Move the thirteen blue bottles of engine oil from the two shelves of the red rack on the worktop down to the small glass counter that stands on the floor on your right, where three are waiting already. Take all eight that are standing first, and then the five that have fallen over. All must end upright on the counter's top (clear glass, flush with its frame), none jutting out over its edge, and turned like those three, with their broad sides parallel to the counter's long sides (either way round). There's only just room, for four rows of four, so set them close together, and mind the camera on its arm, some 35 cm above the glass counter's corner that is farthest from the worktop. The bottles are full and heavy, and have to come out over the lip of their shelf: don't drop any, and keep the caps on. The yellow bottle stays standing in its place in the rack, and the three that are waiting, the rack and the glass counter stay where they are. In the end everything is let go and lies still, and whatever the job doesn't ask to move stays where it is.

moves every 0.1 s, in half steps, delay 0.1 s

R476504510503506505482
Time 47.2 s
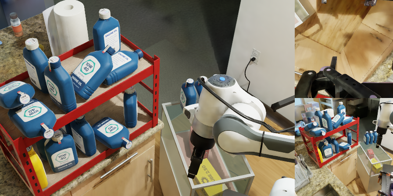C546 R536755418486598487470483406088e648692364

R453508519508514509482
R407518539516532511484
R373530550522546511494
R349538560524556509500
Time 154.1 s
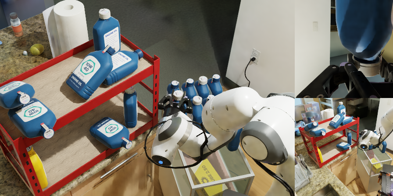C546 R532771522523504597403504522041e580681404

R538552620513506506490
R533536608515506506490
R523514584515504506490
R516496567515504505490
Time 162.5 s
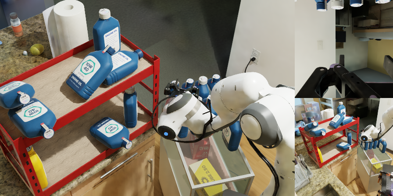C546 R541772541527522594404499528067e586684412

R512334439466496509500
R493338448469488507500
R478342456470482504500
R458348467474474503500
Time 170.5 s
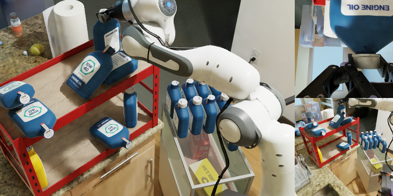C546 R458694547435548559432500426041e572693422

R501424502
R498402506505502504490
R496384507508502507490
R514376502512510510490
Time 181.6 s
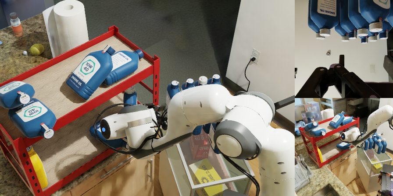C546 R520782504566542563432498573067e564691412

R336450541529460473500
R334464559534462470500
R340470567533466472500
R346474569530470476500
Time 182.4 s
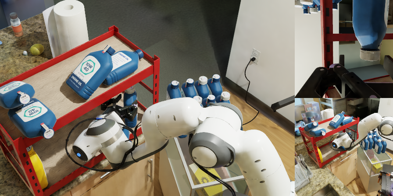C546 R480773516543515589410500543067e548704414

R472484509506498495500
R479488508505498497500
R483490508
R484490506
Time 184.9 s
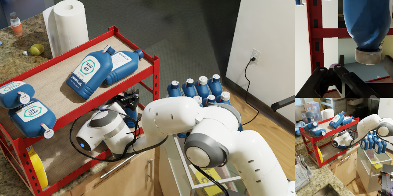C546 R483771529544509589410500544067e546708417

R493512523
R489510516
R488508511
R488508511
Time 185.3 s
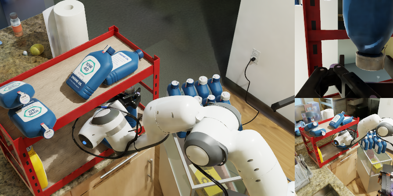C546 R484771531544510589410500544067e546709418

R489508509
R489508509
R493508508
R496506507
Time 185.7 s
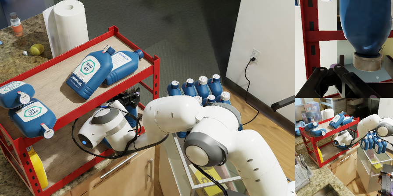C546 R483772531543510590410500543067e546709418

R498504506
hold
hold
hold
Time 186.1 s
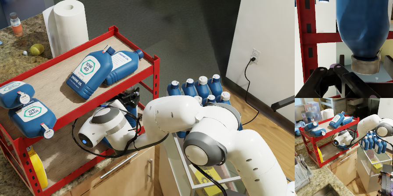C546 R483772532542511590410500543067e546710419

hold
R501498498500502500460
R501498498500502500460
R501498498500502500460
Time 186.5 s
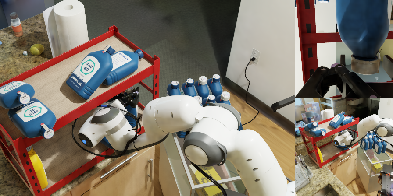C546 R482772533542511590410500543059e546710419

R501500496500502500460
R501502496500502500460
R501502496500502500460
R501502496500502500460
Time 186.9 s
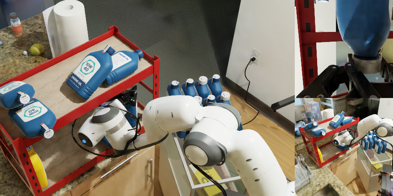C546 R482772533542511590410500543041e546710419

R501502496500502500460
hold
hold
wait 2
R512490487
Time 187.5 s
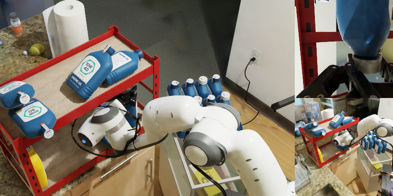C546 R482772533543511590410500543041e546710419

R521480477
R522458463507498496490
R521436450517496492490
R515410436529494488490
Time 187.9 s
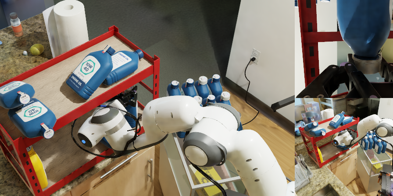C546 R483772531543510590410500544041e546710418

R508384431538490484490
R535380417523488494490
R568388405503488505490
R600408400479490515490
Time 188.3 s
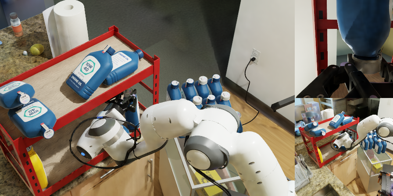C546 R483767522542501591409502542041e547705413

R624426397460490522490
R636450394449490525490
R638460399446490526490
R642472407447490524490
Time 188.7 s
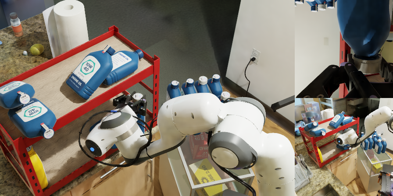C546 R494764509540525588409501541041e561689404

R641484412447490524490
R641504425447488524490
R642518436446488526490
R644544457446488526490
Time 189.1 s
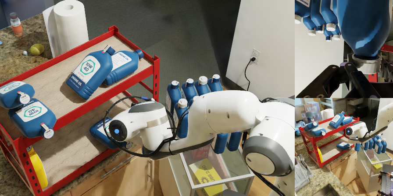C546 R511768498534556576408503539041e579679392

R644562472448488526490
R638580493455488524490
R627592506460488522490
R620594523474488517490
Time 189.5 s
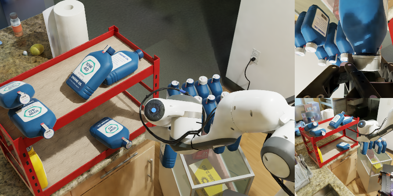C546 R530783495524579556406504535041e590676387

R615592534485486514490
R602570549508486507490
R571538542516488503490
R560522543529490500490
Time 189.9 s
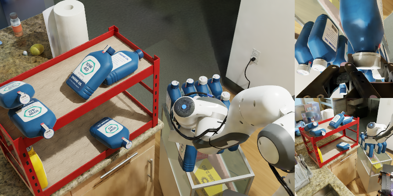C546 R548799501519584550404504529041e591676392

R537504532528494504490
R535492537539492501490
R541486545546492499490
R540482547548494500490
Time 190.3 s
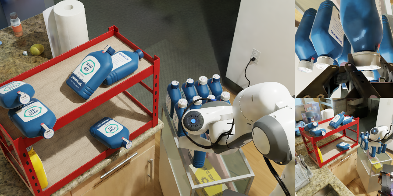C546 R556805506519576562403504525041e590678398

R540478549546496499490
R527474541537498501490
R517470534531498501490
R508466523522498502490
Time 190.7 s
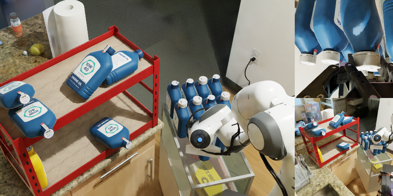C546 R562807511520563575403504523041e589679401

R499464516517498505490
R495462511513498506490
R493462508513498506490
R494462507511498505490
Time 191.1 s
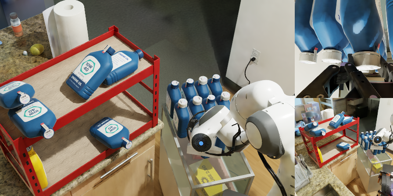C546 R563807513520560578403503523041e588679403

R496464505511498505490
R497466503510498503490
R500470500508498502490
R501478496
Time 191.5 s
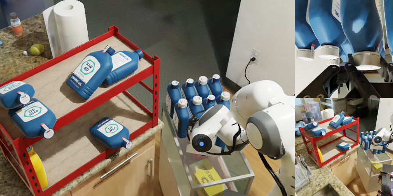C546 R562805515519557580402501522041e588679402

R504488493
R507498490
R507504492
R506506493
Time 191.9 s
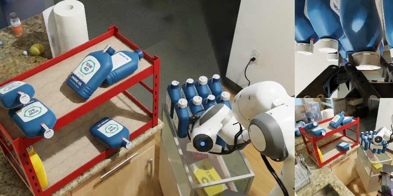C546 R562802514518556581402500521041e589678400

R502504499
hold
hold
R499500504
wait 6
R502514513494502500490
R504526522489504501490
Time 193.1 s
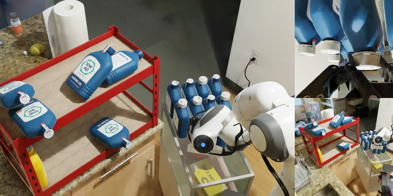C546 R562802514518556581402500522041e589678400

R503534524487504500490
R503544524485502500490
R500548521486500498490
R501546519486500498490
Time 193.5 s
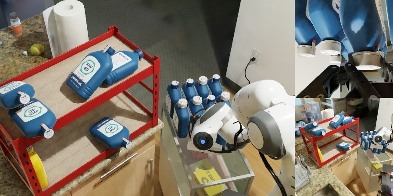C546 R564804517519557580403499524041e588679402

R499542516488500499490
R500538515488500499490
R499538510490500499490
R498538506490500499490
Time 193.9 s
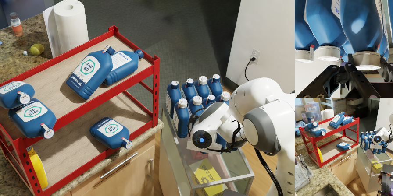C546 R564807519520558579403500524041e587681406

R499536502489498501490
R500532500491498502490
R498526499491498502490
R498522499494498500490
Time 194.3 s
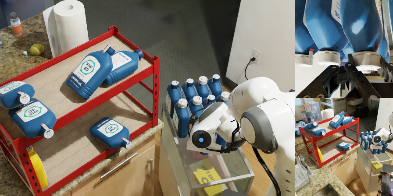C546 R564809519520559578403501524041e586682408

R498520501493498502490
R498518501493498502490
R498516501494500500490
R501512502
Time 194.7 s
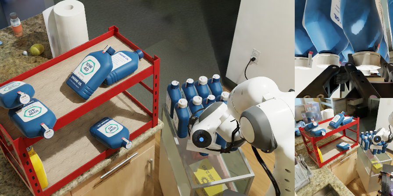C546 R564811519519561577403501524041e586682409

R500508500
hold
R499502496
R499502496
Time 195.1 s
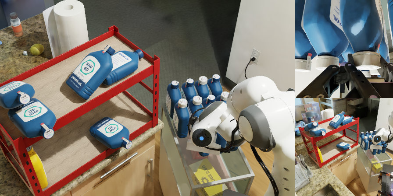C546 R564812520519561577403501524041e585682410

R501502496
R501502496
R501502496
R501502496
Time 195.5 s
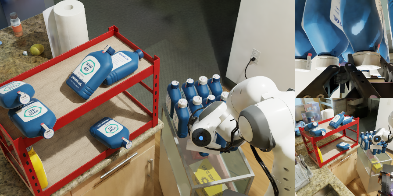C546 R564812520520561576403501524041e585682410

R501502496
R501502496
R501502496
R501502496500500500526
R501502496500500500526
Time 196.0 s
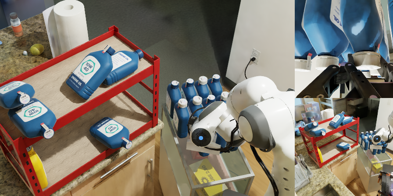C546 R564812520520562576403502524041e585682410

R501502496500500500526
R501504496500500500519
R502504494500500500509
R504504495
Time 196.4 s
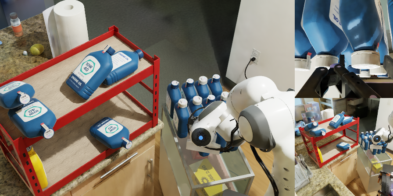C546 R563811520520561576403501524067e585682410

R504504495
R504504495
R504504495
R503504497
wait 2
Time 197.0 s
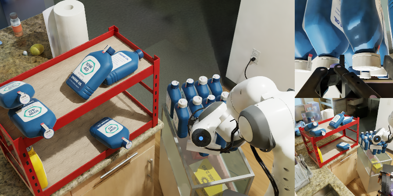C546 R564812519520562576403502524066e585682409

R499476502
R499454502
R481428492
R464410479
R424402454500492500500
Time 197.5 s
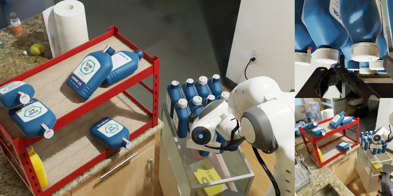C546 R563807520520561577403501524066e587681406

R392400435500484500500
R375400423502478499500
R371398420505474497500
R375396423506474495500
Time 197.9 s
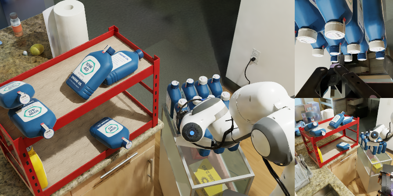C546 R546793513513560579401500516066e590677395

R378396426507474496500
R379396429508474494500
R379398429508474494500
R377400428506474495500
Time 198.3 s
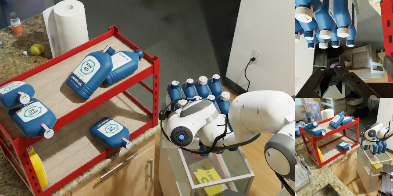C546 R526778502501557582400500502066e593675385

R375400430506474495500
R371398435506474495500
R368396438507474496500
R365398441507474496500
